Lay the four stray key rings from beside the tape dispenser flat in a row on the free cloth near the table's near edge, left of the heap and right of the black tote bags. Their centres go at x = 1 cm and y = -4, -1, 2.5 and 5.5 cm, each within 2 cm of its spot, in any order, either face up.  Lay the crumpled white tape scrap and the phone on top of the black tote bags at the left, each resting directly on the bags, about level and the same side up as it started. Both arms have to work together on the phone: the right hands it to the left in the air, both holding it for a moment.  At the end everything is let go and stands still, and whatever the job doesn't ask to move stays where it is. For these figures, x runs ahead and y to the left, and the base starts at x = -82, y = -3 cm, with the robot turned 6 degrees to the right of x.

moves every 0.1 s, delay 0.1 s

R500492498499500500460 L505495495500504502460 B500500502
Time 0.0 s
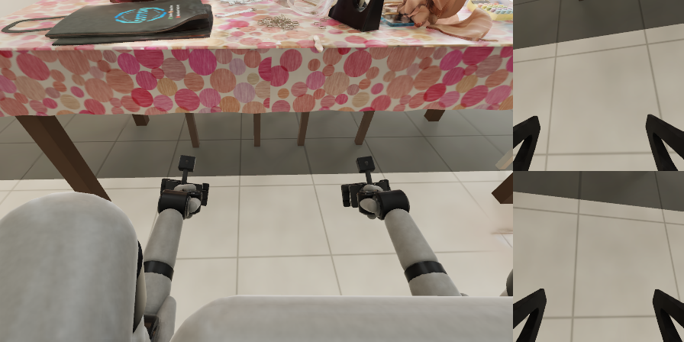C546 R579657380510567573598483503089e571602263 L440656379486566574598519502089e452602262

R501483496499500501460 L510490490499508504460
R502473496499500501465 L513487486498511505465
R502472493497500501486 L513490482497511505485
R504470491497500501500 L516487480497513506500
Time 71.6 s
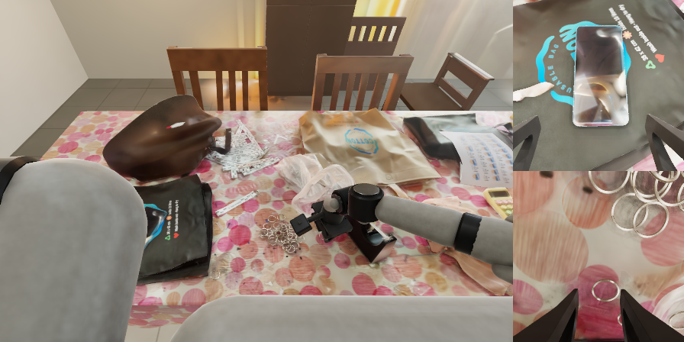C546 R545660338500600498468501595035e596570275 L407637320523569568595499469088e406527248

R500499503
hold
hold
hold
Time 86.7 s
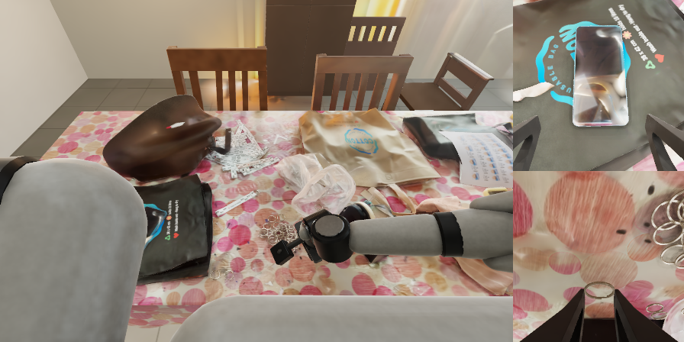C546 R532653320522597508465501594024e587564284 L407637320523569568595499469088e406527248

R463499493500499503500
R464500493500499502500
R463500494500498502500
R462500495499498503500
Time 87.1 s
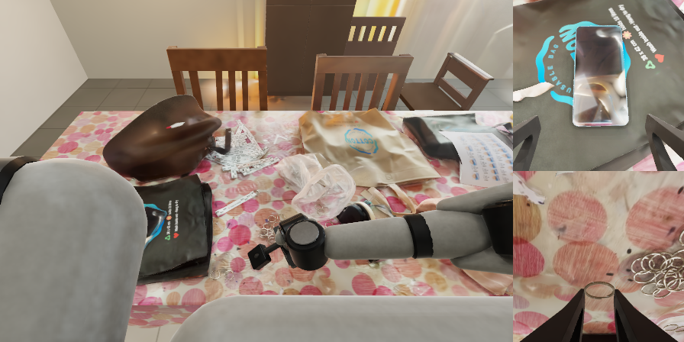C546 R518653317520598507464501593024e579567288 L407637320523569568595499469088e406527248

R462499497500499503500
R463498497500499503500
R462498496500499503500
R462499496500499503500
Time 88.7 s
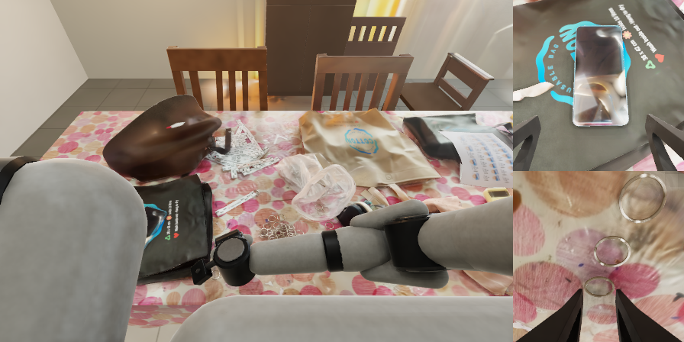C546 R489662313514599504462502593034e554578288 L407637320523569568595499469088e406527248

R496499503
R496500503
R497500503
R497490502
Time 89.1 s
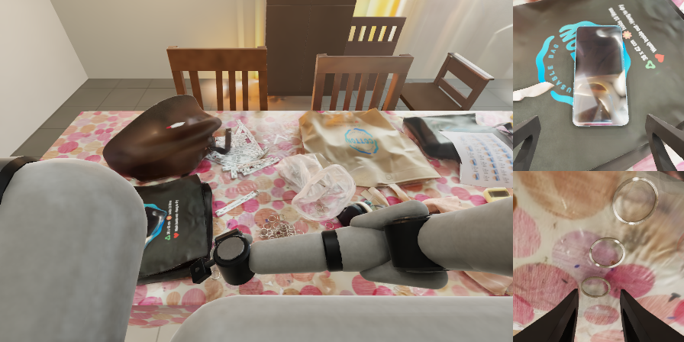C546 R488662314513599504462501593034e555578289 L407637320523569568595499469088e406527248

R499480501
R507475505502495499481
R518476509502492498481
R531488512502488496491
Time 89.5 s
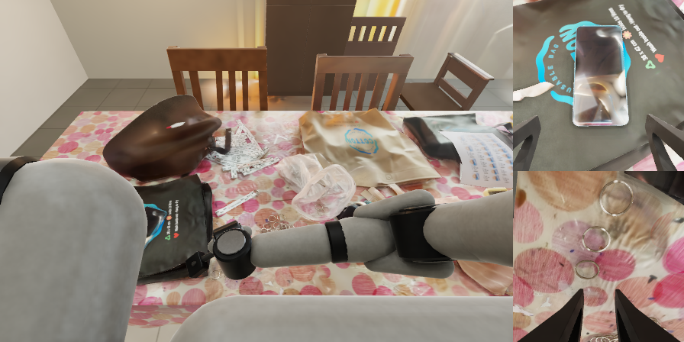C546 R490652317512599509455497589014e561572291 L407637320523569568595499469088e406527248

R537497515503485496500
R539502515503483496500
R538502517504483496500
R536500518505484496500
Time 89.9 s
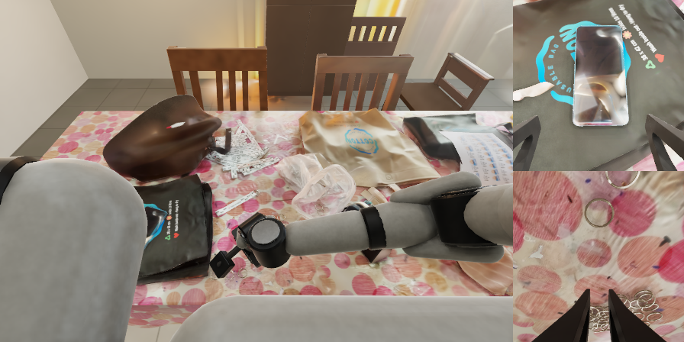C546 R502652322513598515437497577015e571566292 L407637320523569568595499469088e406527248

R535500517504484497500
R535500517504483497500
R536500519505484497500
R535500518505484497500
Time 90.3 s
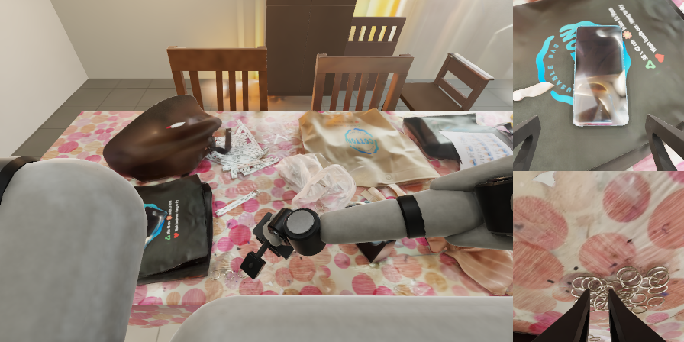C546 R515653328512597523420496560015e581558291 L407637320523569568595499469088e406527248

R535499517505483497500
R536499518505483496500
R538500520504484496500
R537500520504484496500
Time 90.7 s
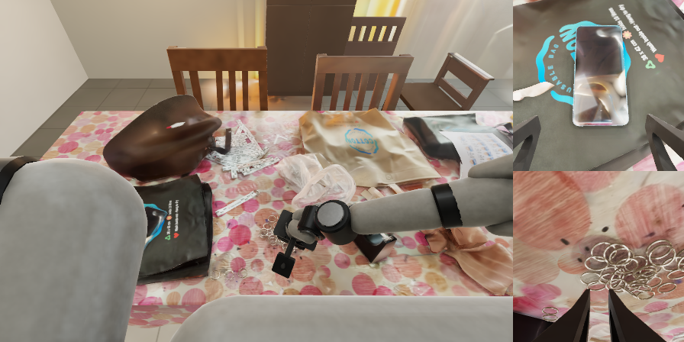C546 R527653334508595530408495538015e587550289 L407637320523569568595499469088e406527248

R536499519505484496500
R536500517505484497500
R534500516504485497500
R525499512503491497500
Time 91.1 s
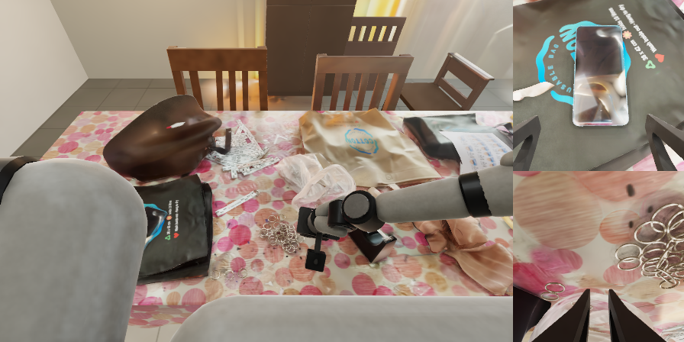C546 R539654340503593537401497515015e590544288 L407637320523569568595499469088e406527248

R518502510502492498500
R515505509502491499500
R517506509502493498500
R512504508501494498500
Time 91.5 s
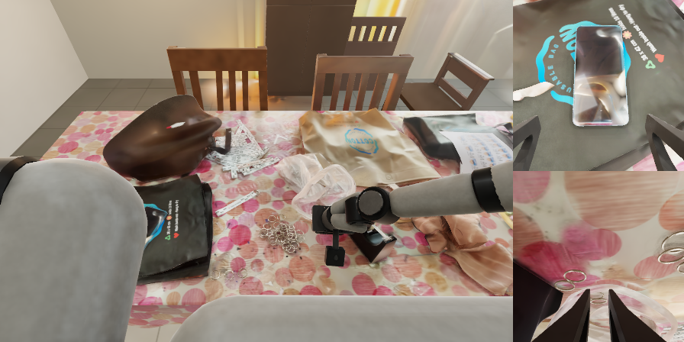C546 R546655344501592540400499506015e591542287 L407637320523569568595499469088e406527248

R506501505501496499500
R501503504
R499505504
R499506504
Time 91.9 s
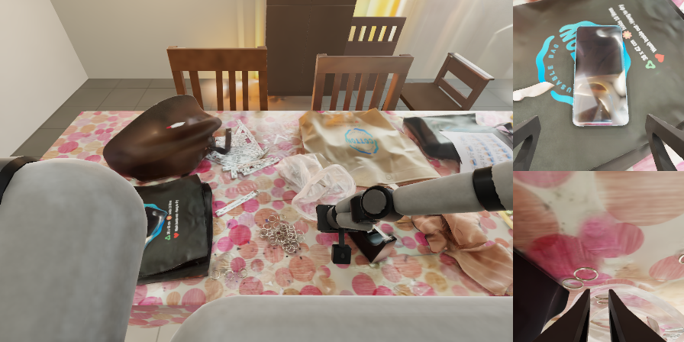C546 R549656346501591541400500503015e591543287 L407637320523569568595499469088e406527248

R499508502
R498508503
R498507503
R497503502
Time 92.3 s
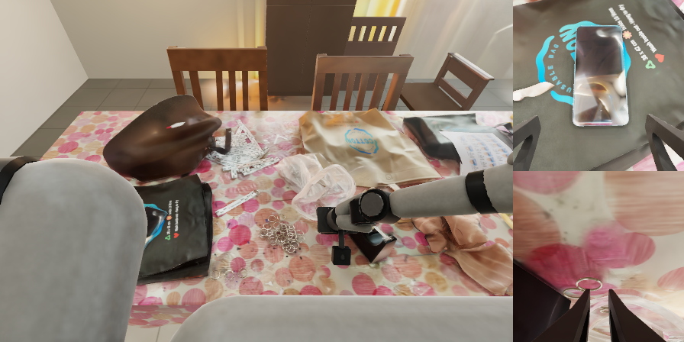C546 R549660346501591541400500502015e590545288 L407637320523569568595499469088e406527248

R498501501
hold
R499500502
R498500501
R498500501
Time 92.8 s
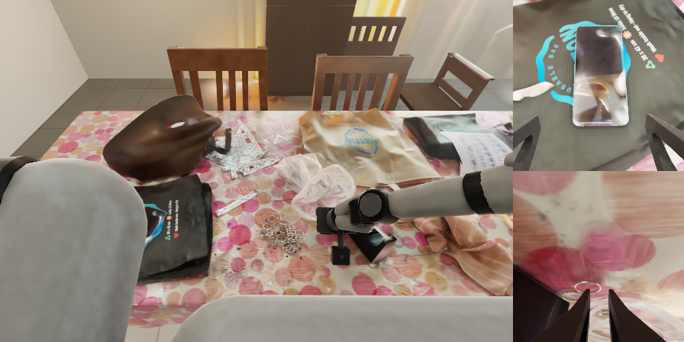C546 R549660346501591541400500502015e589545288 L407637320523569568595499469088e406527248

hold
hold
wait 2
R500502503
R501505505
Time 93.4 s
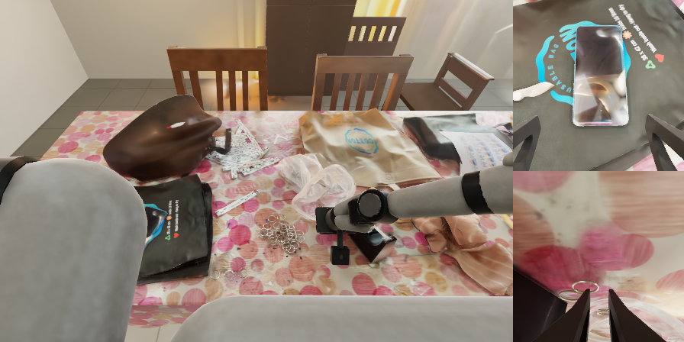C546 R549660347501591541400500502015e589546288 L407637320523569568595499469088e406527248

R501506505499499499500
R500506503
R499504502
R499504500
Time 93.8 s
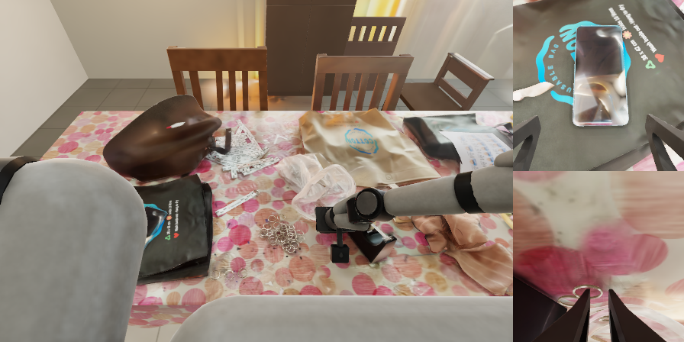C546 R549662349501591540400501501015e588547289 L407637320523569568595499469088e406527248

R500503499500500500494
R500503499500500500494
R500503499
R499501496
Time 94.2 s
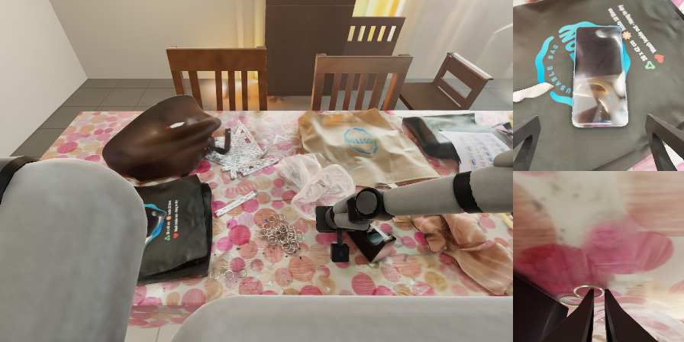C546 R550662349501591541400501501009e587548289 L407637320523569568595499469088e406527248

R499500496500500501492
R500501497500500501492
R498501498
R498501497
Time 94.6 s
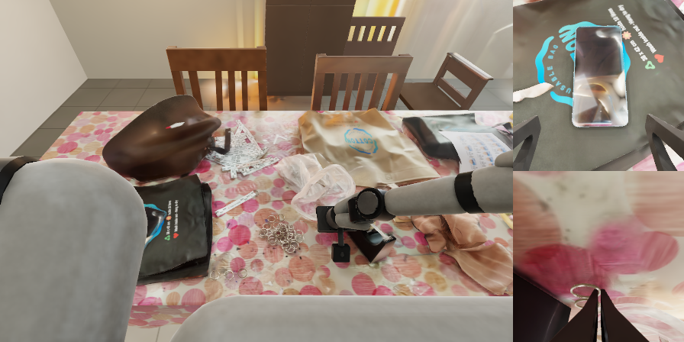C546 R550662349501591541400501501002e588547289 L407637320523569568595499469088e406527248

R499493494
R498484492
R502478491
R510476495501503498499
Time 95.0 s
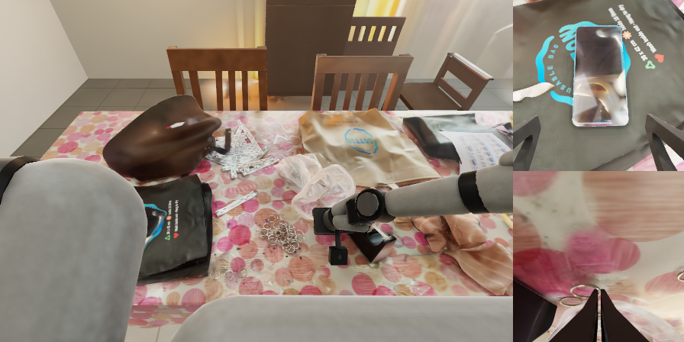C546 R546658346498592540400498498002e589545288 L407637320523569568595499469088e406527248

R510485497500503497499
R507495499
R505499500
R504499499
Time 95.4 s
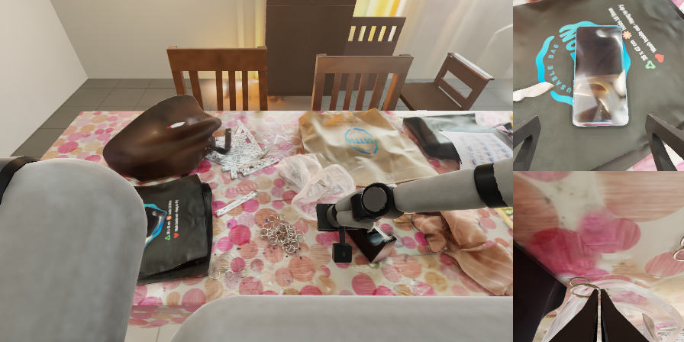C546 R548654345500591541400500500002e591541287 L407637320523569568595499469088e406527248

R505499500
R504499500
R503499500
R503500499
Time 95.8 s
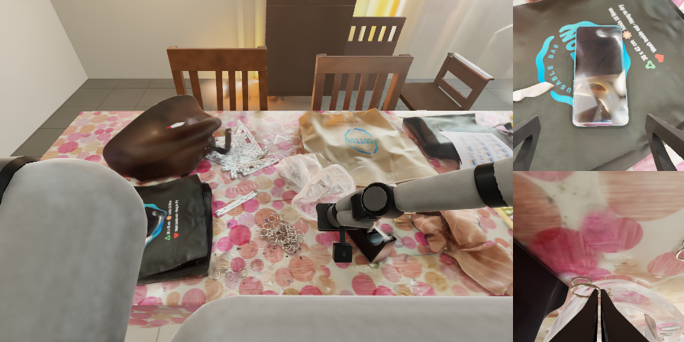C546 R548654345501592540400501501002e591541287 L407637320523569568595499469088e406527248

R502500499
hold
hold
hold
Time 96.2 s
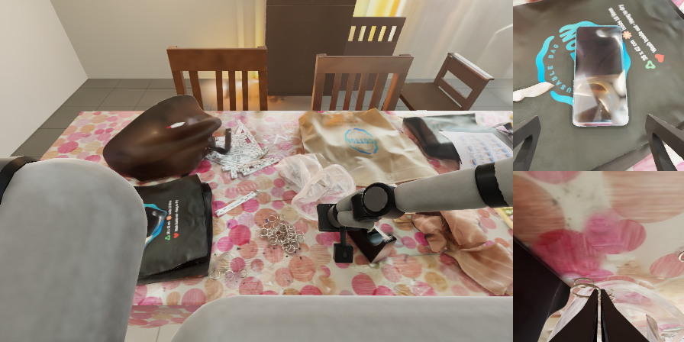C546 R549654345501592540400501501002e591541287 L407637320523569568595499469088e406527248

hold
R494499493500504501499
R488499486499509502499
R480500478497512503499
R478501474496515503499
R477501472496516503499
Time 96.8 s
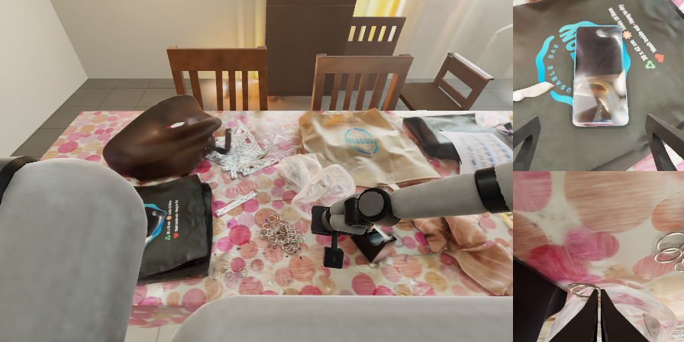C546 R542653338505593538402498518002e592542286 L407637320523569568595499469088e406527248

R477501472496516503499
R476502472496516502499
R474502473496516503499
R468501474496517504499
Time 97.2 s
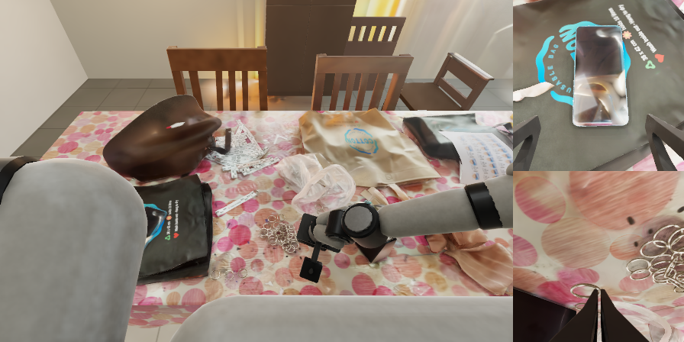C546 R535653328511594531409497542002e591547286 L407637320523569568595499469088e406527248

R466500476496517504499
R464500480495517504499
R462498486496518504499
R461497491497519504499
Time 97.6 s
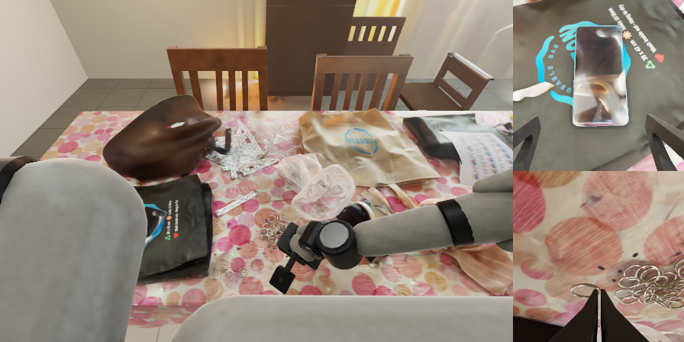C546 R522653320515596521426497567002e585557288 L407637320523569568595499469088e406527248

R459498490496518505499
R460499493495518505499
R462499497496518504499
R462501498496519504499
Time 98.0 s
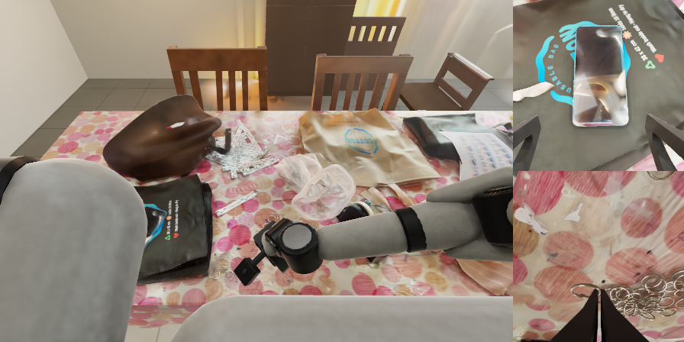C546 R508652318515598512446498584002e574566290 L407637320523569568595499469088e406527248

R460502496496518504499
R467511497497513503499
R475519497498508502499
R487520498499504501499
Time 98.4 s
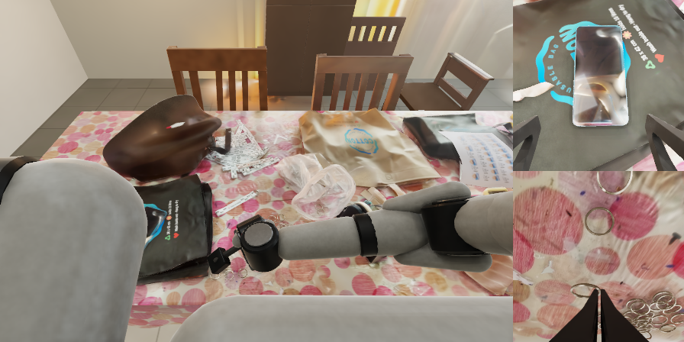C546 R497656317513599505460501592002e565573290 L407637320523569568595499469088e406527248

R494516500
R496510504
R494506504
R494502503502500502514
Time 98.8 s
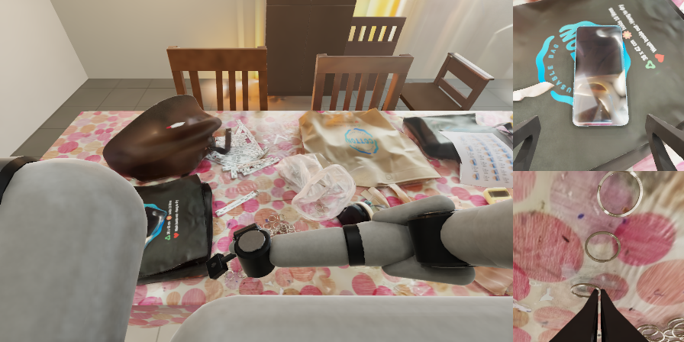C546 R498661316514599504462502593002e562576289 L407637320523569568595499469088e406527248

R495500503502500502514
R496499504502500501511
R497499505
R497499504
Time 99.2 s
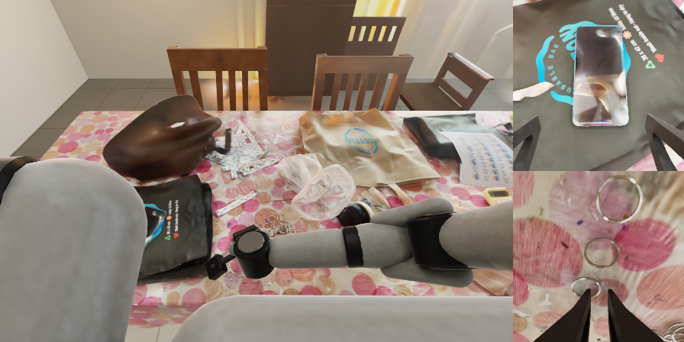C546 R497662316514599504462502593014e562577288 L407637320523569568595499469088e406527248

R497498504
R497499503
R498490502
R499481501
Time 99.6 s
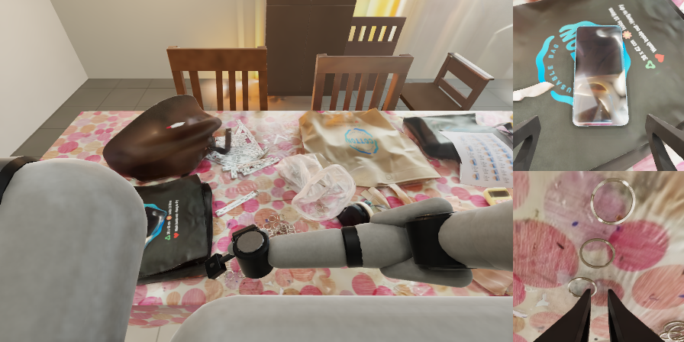C546 R496661317513599505462500593014e563576289 L407637320523569568595499469088e406527248

R500470498499500503540
R501466496497500505540
R503469491494501508540
R503469490493501511525
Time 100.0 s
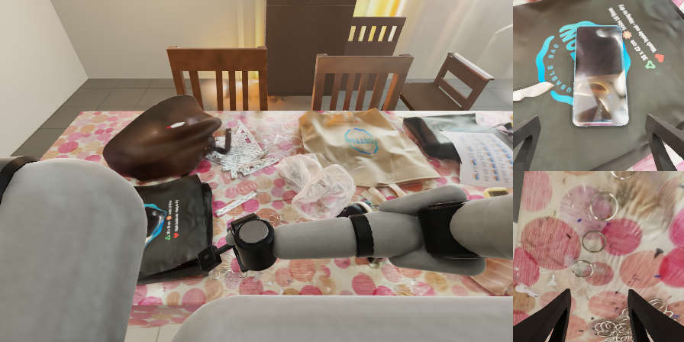C546 R493648316503600504462498592059e568572290 L407637320523569568595499469088e406527248

R502474489493500511513
R502480489494500510500
R502490492496500505500
R502499494
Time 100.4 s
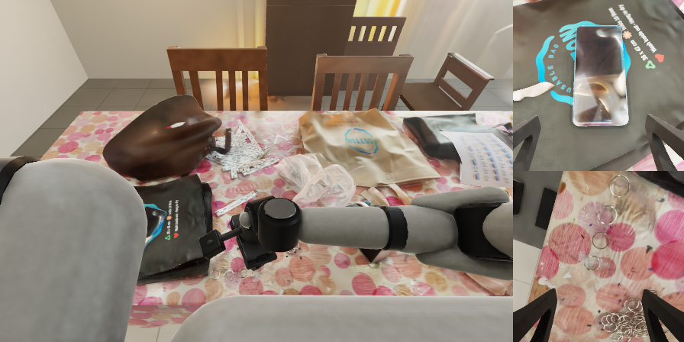C546 R493638313490599497463499593071e575571288 L407637320523569568595499469088e406527248

R502501496
R501501497
R501501497
R501501496
R501501497
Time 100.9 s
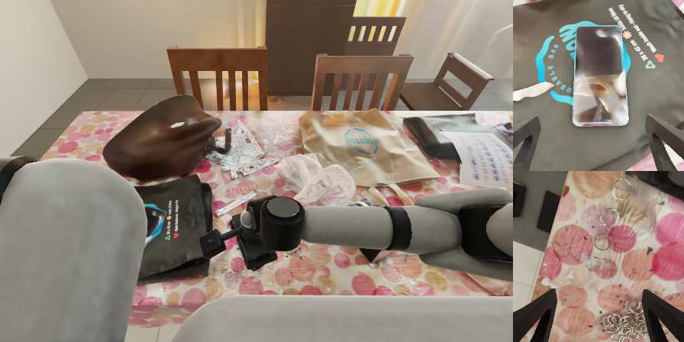C546 R493638313490599497462499593071e576571288 L407637320523569568595499469088e406527248

R501500499
R501500499
hold
hold
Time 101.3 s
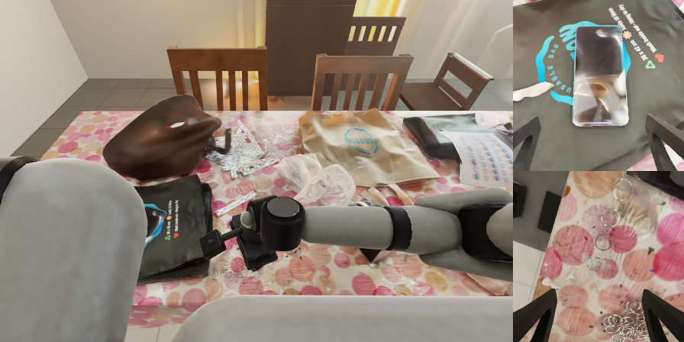C546 R493638313490599497462499593071e576571288 L407637320523569568595499469088e406527248

hold
hold
hold
hold
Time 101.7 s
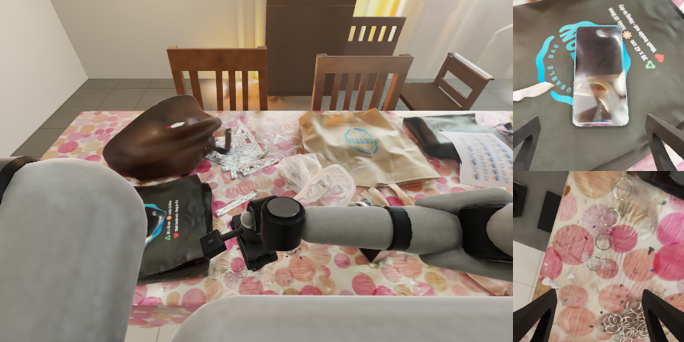C546 R493639313490599497462499593071e576571288 L407637320523569568595499469088e406527248

hold
hold
hold
hold
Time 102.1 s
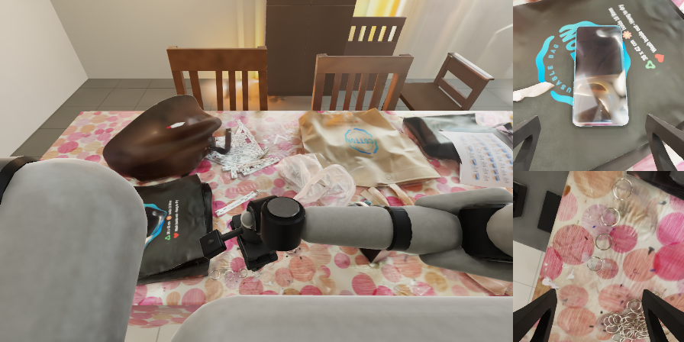C546 R493639313490599497462499593071e576571288 L407637320523569568595499469088e406527248

done
